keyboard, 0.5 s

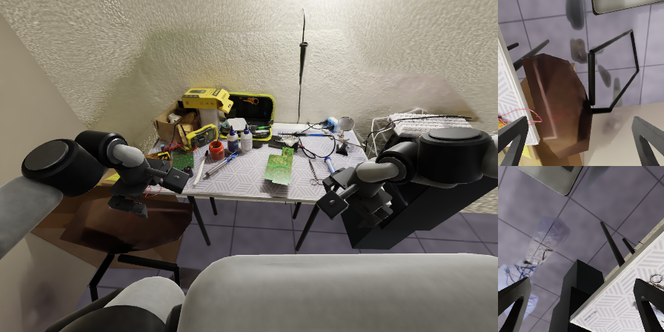R 236 408 246, 0 100 1, -51 -1 86, 89. L -237 393 267, -1 100 1, -18 1 -98, 90. Base. Camera 592, 0 72 69, 100 0 0

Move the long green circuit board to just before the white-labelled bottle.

L> x1 B 24 7 0.0
